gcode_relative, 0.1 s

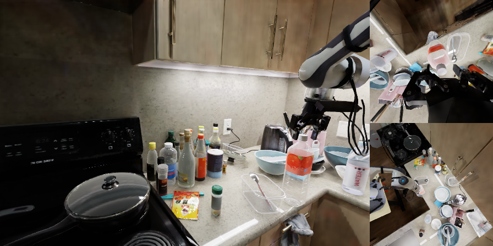R 601 -263 292, 17 -6 -98, 34 94 0, 76. Camera 172 475 490, 89 -42 -20, -42 -91 2

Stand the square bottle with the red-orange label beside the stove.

G91 G1 X0.0 Y0.0 Z0.0 A0.0 B0.0 C0.0 S34.5
